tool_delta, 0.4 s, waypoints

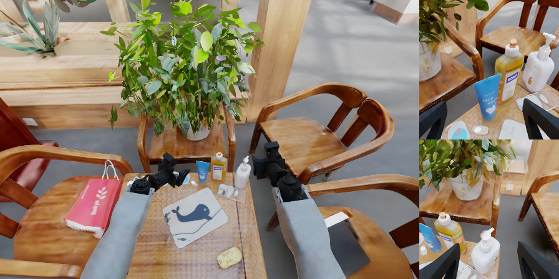R 200 634 507, -18 38 91, 98 -1 20, 57. L -119 734 537, 62 30 73, 76 0 -65, 72. Base. Camera 984, 0 72 69, 100 0 0

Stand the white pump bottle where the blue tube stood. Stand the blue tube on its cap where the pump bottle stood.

R500493500500500500499 L509494509495504502499 B500500500
